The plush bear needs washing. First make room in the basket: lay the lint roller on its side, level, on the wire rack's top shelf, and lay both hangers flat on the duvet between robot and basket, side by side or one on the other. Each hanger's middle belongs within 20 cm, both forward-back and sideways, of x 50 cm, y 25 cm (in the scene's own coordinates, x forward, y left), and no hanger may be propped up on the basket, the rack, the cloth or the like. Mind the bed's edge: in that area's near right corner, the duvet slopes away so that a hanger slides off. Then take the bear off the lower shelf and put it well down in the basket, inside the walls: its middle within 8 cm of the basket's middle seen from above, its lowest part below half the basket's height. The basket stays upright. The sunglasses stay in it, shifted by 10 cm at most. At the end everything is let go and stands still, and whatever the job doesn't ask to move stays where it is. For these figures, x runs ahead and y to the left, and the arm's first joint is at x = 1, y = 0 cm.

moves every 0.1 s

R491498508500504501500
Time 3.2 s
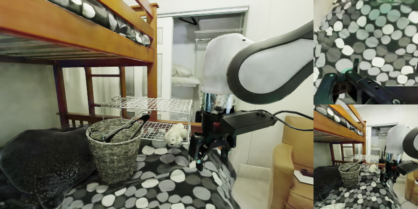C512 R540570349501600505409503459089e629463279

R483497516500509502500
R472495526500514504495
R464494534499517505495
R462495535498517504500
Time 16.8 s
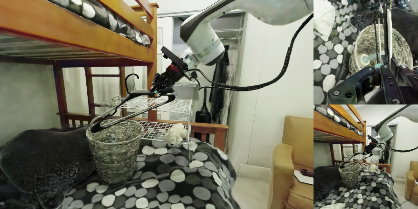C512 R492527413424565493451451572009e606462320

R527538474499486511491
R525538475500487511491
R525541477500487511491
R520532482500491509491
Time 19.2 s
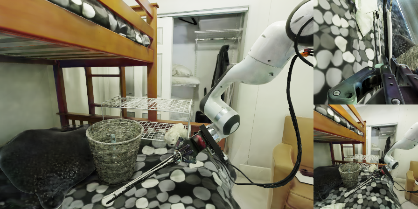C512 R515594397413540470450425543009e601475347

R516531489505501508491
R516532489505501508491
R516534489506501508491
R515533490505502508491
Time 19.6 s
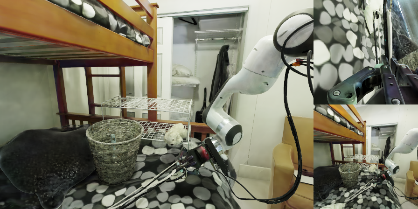C512 R518606395412537471453420539009e600480353

R512530492503502507491
R510524494502502507491
R507517497502502506491
R504511499501502506491
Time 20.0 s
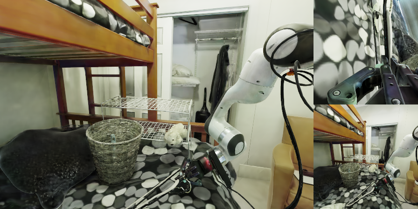C512 R521615393411535471456418537009e599486359

R503507501501502506491
R503505501501502506491
R503504501501502505491
R503504501501502505491
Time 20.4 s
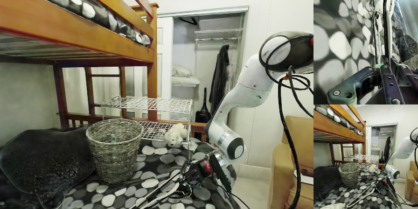C512 R521618393410534471457417537009e598489362

R503504500501502505491
R503504500501502505491
R504502500501503504491
R504500500501503503491
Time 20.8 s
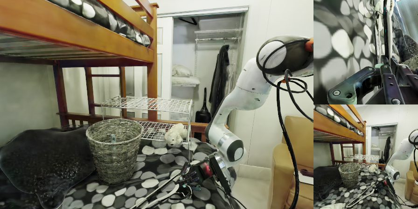C512 R521620393410532471459417537009e598491363

R504498499501503503491
R503497499501502503491
R503496499501502503491
R504496499501502503491
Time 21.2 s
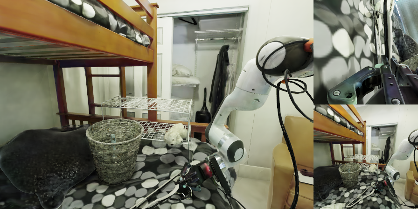C512 R521621393409531472459416536009e598491364

R503496499500502502491
R503496498
R501496496
R500496496
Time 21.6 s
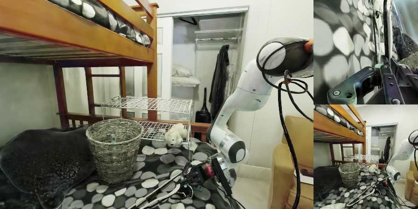C512 R522620394408530473461415537009e599491364

R499496496
R499497498
R499497499
R500497500
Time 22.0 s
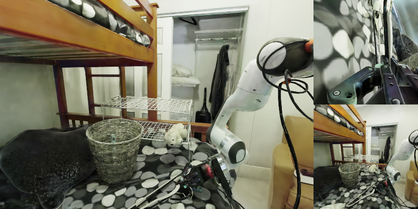C512 R521620393408529473462415537009e599491364

R501497500
R501498500
R501498500
hold
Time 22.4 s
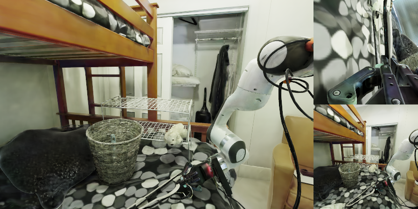C512 R521619393408529473462415537009e600491364

hold
hold
R501502501
R501502501
R501502501
R500502501
R500502501
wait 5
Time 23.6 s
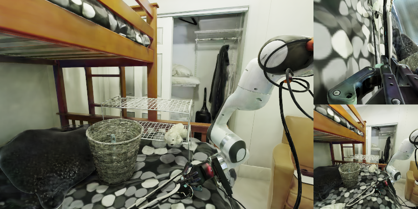C512 R522619393408530473462415537009e600490364

R499501500500500500540
R499501500500500500540
R499501500500500500540
R499501500500500500531
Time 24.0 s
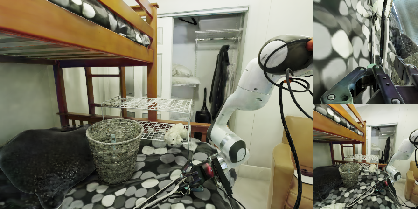C512 R522619393408530473462415537033e600490364

R499501500500500500522
R499501500500500500513
R499501500500500500505
hold
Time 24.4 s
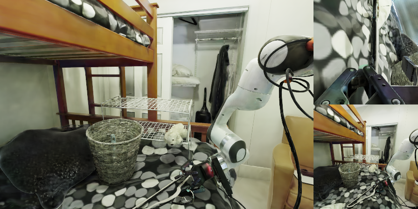C512 R522619393408530473462415537050e600490364

hold
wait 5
R511500497
R523500494
R534491491
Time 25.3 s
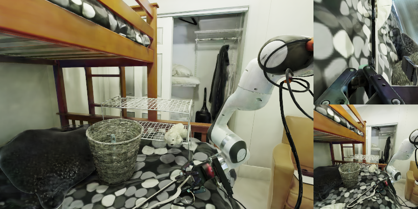C512 R523620393408531474461416538050e600490363

R543482488
R535459492499499500500
R524439496497499498500
R501433507492500492500
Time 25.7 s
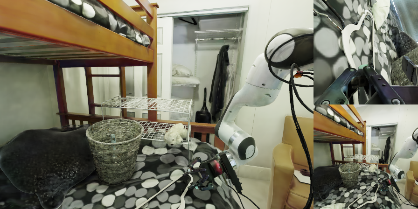C512 R530614394409531474460418541050e603485360

R482435515487501487500
R469442520484503483500
R462451522484504480500
R460457523484506479500
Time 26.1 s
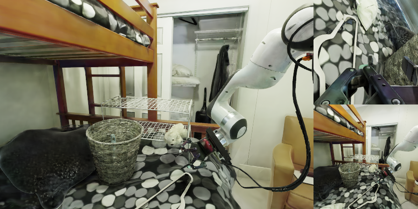C512 R521596401412540473452432555050e603476349

R461460525484507479500
R462461526485509479500
R464462527485511479500
R464463527486512479500
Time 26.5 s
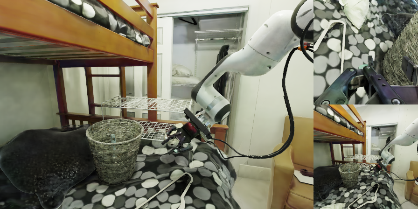C512 R508584408419552474447452570050e599473342

R463463527487514480500
R463466526488515480500
R463468526488516481500
R464472525489516482500
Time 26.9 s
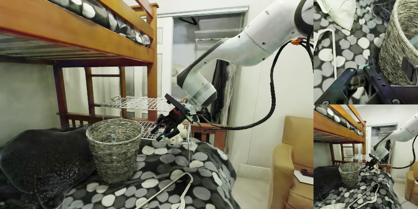C512 R495573415426564478452472583050e596472340

R464476525490517483500
R475487522493513487500
R473494523493514487500
R472499525493516485500
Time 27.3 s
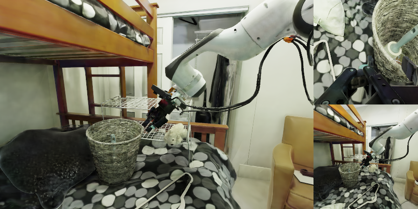C512 R485565419432571483463486592050e592473339

R467502527493518484500
R461503527493520484500
R458507526493521485500
R459511527494522485500
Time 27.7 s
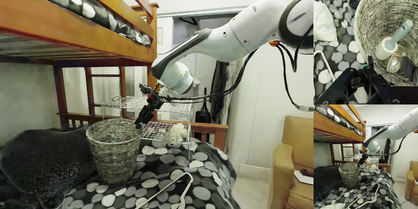C512 R474564422440579490481498598050e585478340

R461514527495522486500
R465515527496521487500
R472513524498517490500
R478512523499515491500
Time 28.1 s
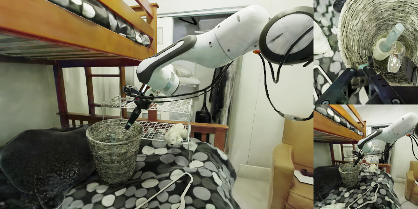C512 R463567425447585496501505600050e576485342

R483510521500513492500
R486509520500512493500
R489508518500510494500
R492507516500508495500
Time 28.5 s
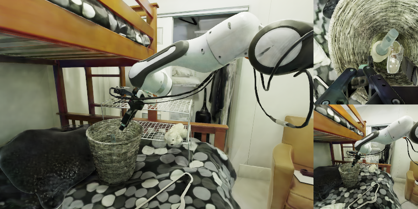C512 R458569427451587501513506599050e571489342

R494507515501506495500
R495507514501506494500
R495507513501506494500
R496507512501506494500
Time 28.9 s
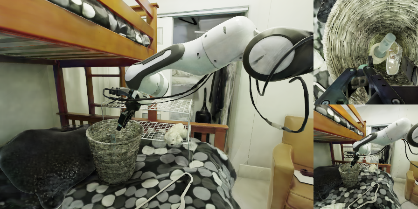C512 R455570429453588504520506598050e568492342

R499506511500504495500
R502505511500502496500
R505504511501500496500
R507503511501500496500
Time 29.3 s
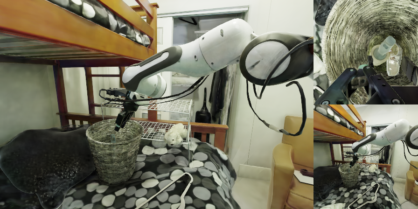C512 R453570429453588505523506597050e567494342

R507503510501500496500
R507503509500500496500
R505503508500500497500
R503502506
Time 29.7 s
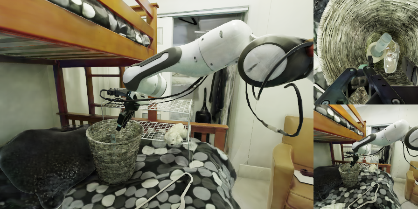C512 R455571431456590506523505597050e567495343

R501502503
hold
hold
hold
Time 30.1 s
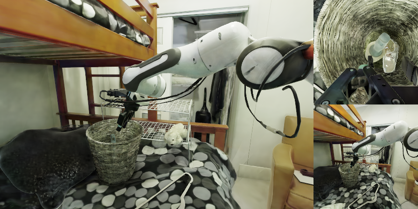C512 R455571432456590506523505597050e566496344

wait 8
R500499498
R500499498
hold
hold
hold
hold
hold
R497508501500500502495
R493517502499500503495
R486530503499500505494
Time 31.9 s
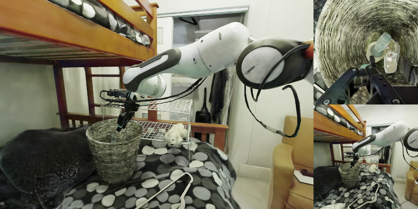C512 R454572431456590504523506597045e566496344

R480542506499500507500
R475547508500500507500
R474546510501499506500
R477533510502499505500
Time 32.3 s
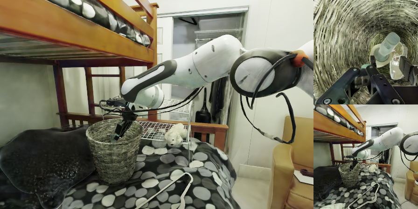C512 R451584430453588502524510597043e564502347

R477526511503499505500
R478520511503499504500
R479519510503499504500
R480518510503499504500
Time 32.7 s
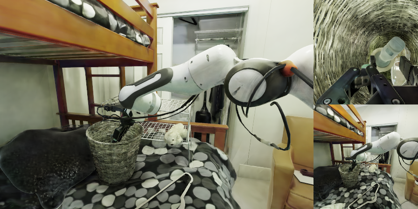C512 R447590431452588503523510597043e562507348

R483515509503499503500
R484513508502499503500
R484512508502499503500
R485512507502499503500
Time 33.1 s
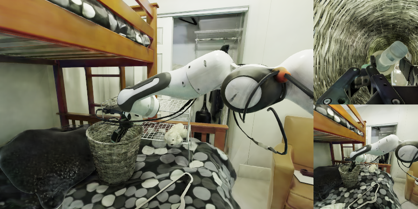C512 R445592432452588503523509597043e561510349

R485513507502500503500
R486514506502500503500
R486513506502500503500
R487510506502500503460
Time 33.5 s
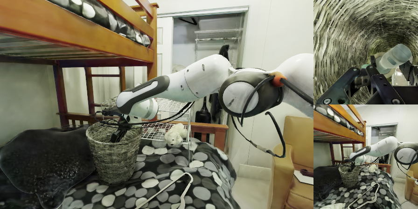C512 R444595432452588503522509597042e560513350

R488508506502500503460
R489506506502500503460
R490505506502500503469
R491505505502500502475
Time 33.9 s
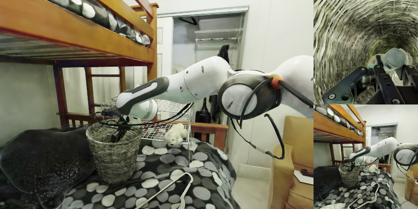C512 R443595432451587503522509597026e559514350

R492505505501500502475
R494505504501500502475
R496505502
R499505501
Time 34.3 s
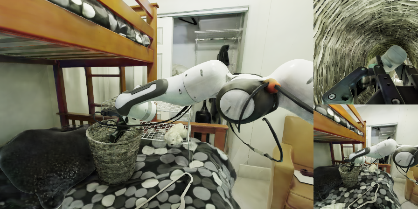C512 R441595434449586504523509597025e559517351

R501505499
R503505498
R503505498
R504505498
R504505498
R504505497
R504505497
R504505497
R504505497
R504505497
R503496496502498498490
R502487494504496497490
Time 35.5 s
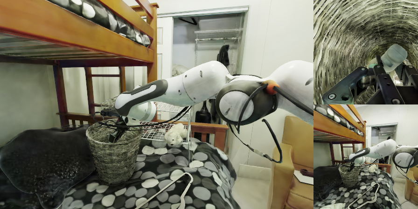C512 R440595434448586504522508597025e558517351

R501478492506494497490
R500469492507494497490
R501460492508493496490
R503454492509493496490
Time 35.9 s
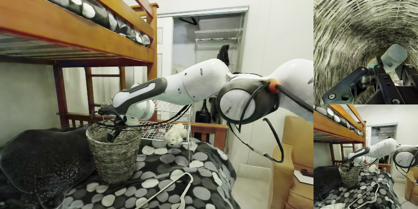C512 R438591432448585506516503599025e558516349

R506445490511491494490
R509440487513490492490
R514435482516487490490
R518432478517486488490
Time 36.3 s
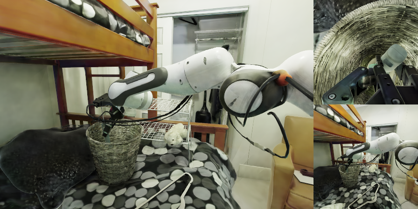C512 R435576431450585513506488599025e558510345

R525434476518485486490
R530438476518485485490
R535443477518486484490
R538447478517486484490
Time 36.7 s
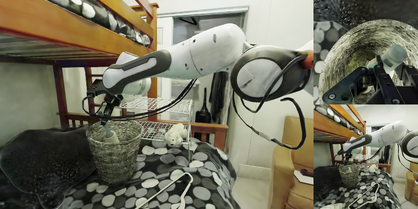C512 R436559425456587523488469594025e560500338

R541451479517487483490
R543453480517487483490
R545456481518488482490
R547457482518488482490
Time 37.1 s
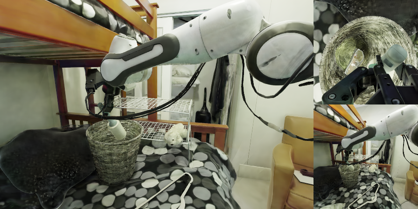C512 R440547421464586535471454584025e563491331

R549459484518489482490
R552460485517489482490
R555462489517490481490
R558463491516491480490
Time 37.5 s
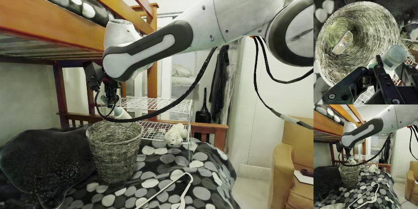C512 R447536419472583548454444569025e567483325

R561466495516492479490
R562468499516492479490
R565473505516493479490
R568477510515494478490
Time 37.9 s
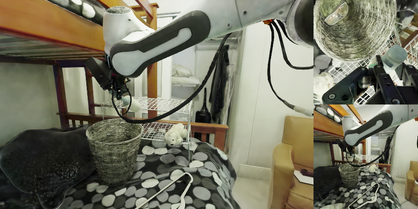C512 R458527420482577561438443554025e573477320

R570484516514495478490
R571488519512496478490
R562492516509497482490
R561496517508497483490
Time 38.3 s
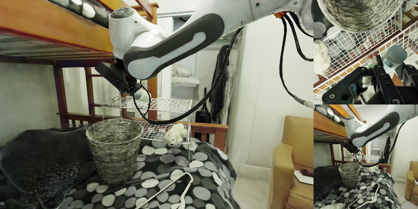C512 R470524427493571571426449544025e577474319

R560498518508498483490
R560499519507498483490
R561501520507498483490
R562502521506498483490
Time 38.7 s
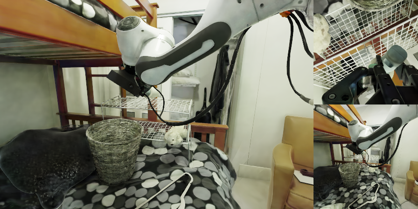C512 R481525435501564576418457538025e580472319

R563503522506498483490
R551501514504499487490
R550503515503498487490
R551505517503498487490
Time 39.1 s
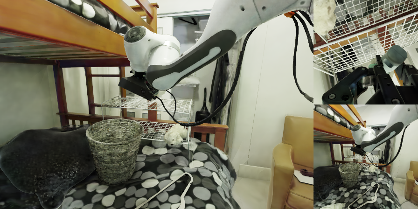C512 R492527441509559580413465535025e582471320

R556507521504498485490
R548505516503498489490
R548507516502498489490
R548509517502497489490
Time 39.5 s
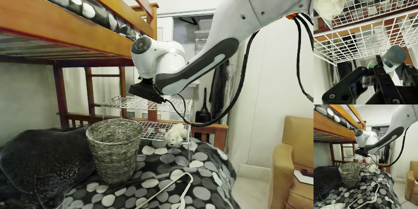C512 R501529448515554583409474534025e583471321

R552511520502497487490
R544509515501497490490
R545512515500497490490
R545514515500497490490
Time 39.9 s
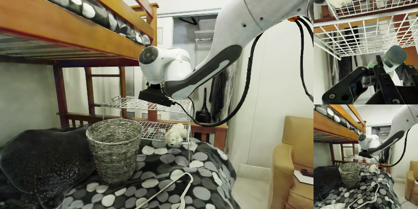C512 R511533455519550584407482532025e584471323

R548518518500497489490
R541515513499497491490
R539516512498497492490
R535516511498497492490
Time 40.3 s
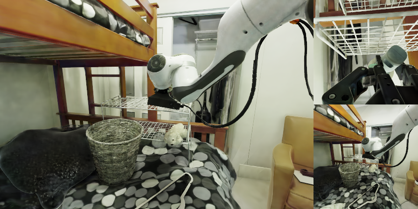C512 R519537460522549584405490531025e584471324

R533516510499498493490
R531516509499498493490
R527513507499498494490
R524511505499498495490
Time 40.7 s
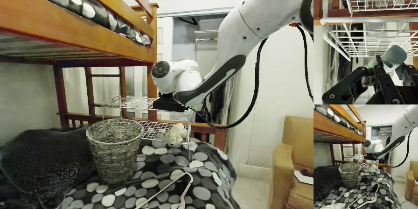C512 R524541463524548584405495530025e584471326

R522509504499498496490
R522508503498498496490
R521508502498498496490
R521507502498498496490
